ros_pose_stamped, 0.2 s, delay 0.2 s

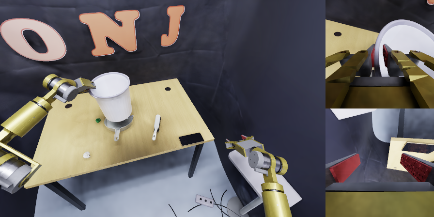R 578 -421 165, 77 -1 -64, -15 97 -20, 83. L 816 425 350, 76 1 -65, 26 -92 30, 15. Base. Camera 58 -1 922, 71 0 -70, 0 -100 0
right_pose: {position: {x: 0.5781, y: -0.4212, z: 0.1655}, orientation: {x: -0.112, y: 0.898, z: -0.058, w: 0.421}}
right_gripper: {position: 0.0830}
left_pose: {position: {x: 0.8165, y: 0.4249, z: 0.3503}, orientation: {x: 0.889, y: 0.186, z: 0.410, w: 0.083}}
left_gripper: {position: 0.0150}
base: {forward: 0.0000, left: 0.0000, turn_left: 0.000}

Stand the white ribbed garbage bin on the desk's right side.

left_pose: {position: {x: 0.8165, y: 0.4250, z: 0.3502}, orientation: {x: 0.889, y: 0.186, z: 0.410, w: 0.083}}
left_gripper: {position: 0.0000}
base: {forward: 0.0193, left: 0.0033, turn_left: -0.039}
